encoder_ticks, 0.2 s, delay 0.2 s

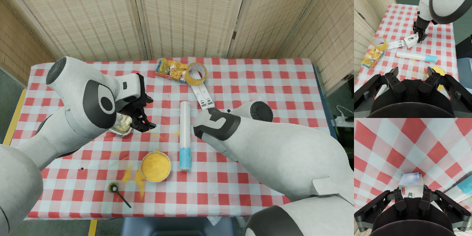R joints 9 22 -1 -137 44 169 64, 530 -205 37, 21 15 -97, -59 81 0, 53. L joints -13 1 0 -132 -42 136 54, 520 56 226, 8 -49 -87, -99 -14 -1, 85. Camera 231 -42 878, 38 2 -92, 0 -100 -2
2148,2293,2039,485,2544,3975,2782,53,1902,2060,2052,551,1568,3595,2667,85

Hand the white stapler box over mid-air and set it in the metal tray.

2177,2252,2001,471,2497,3945,2827,13,1902,2060,2052,551,1568,3595,2667,85
